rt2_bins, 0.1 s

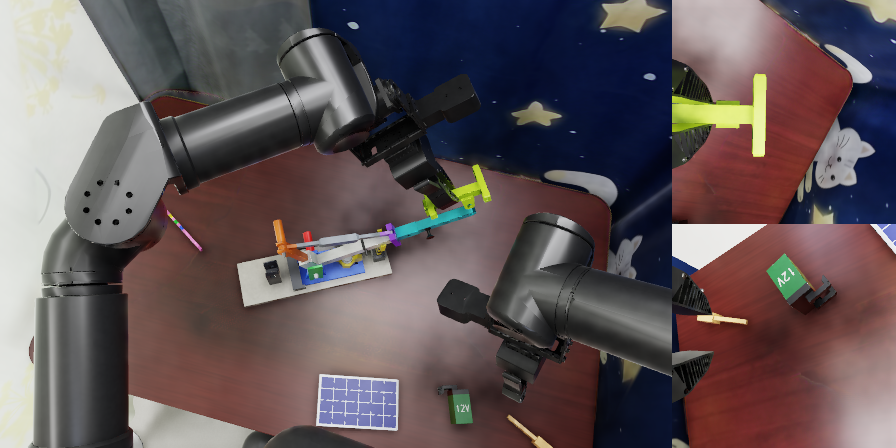R 282 -247 119, -27 -27 -92, 93 -34 -17, 30. L 525 -69 202, -1 -61 -79, -89 -36 28, 16. Camera 148 14 969, 35 9 -93, 26 -97 0

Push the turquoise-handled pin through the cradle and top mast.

0 113 117 121 118 127 137 175 128 128 128 128 128 128 255
